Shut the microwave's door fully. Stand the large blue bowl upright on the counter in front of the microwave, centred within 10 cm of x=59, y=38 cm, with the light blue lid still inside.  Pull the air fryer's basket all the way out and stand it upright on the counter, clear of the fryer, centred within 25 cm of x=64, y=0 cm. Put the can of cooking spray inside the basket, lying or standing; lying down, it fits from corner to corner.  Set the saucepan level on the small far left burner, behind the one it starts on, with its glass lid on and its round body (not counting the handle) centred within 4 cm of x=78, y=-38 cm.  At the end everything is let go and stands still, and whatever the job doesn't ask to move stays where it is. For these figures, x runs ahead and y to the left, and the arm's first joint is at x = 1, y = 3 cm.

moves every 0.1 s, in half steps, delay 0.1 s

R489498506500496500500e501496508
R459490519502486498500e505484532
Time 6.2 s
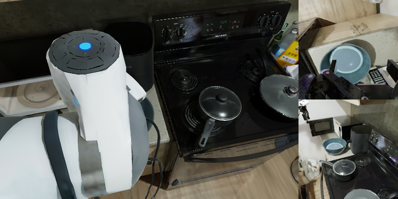C554 R473619303486598515401486499088e512568178

R411478539503470495500e507468568
R352468561507450493500e502452611
R293464574508434489500e485442654
R240472573510422486500e457440685
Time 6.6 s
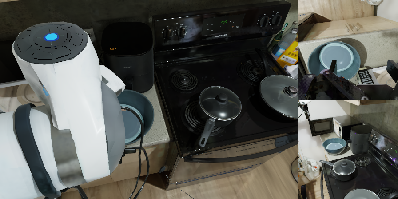C554 R460617306484598515402487484088e513566185

R303482558506442489500e453456649
R274494545506436489500e428466654
R244502523509428490500e403480652
R300498514509444492500e422490616
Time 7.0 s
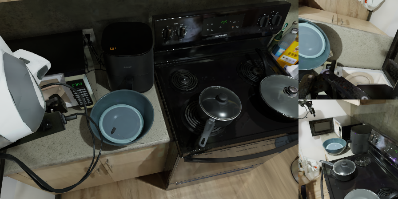C554 R425616311484598513413492452088e508559205

R269510489509440492500e399500614
R259520466511438494500e385512602
R248524444512434496500e375520593
R271528438510442496500e381526576
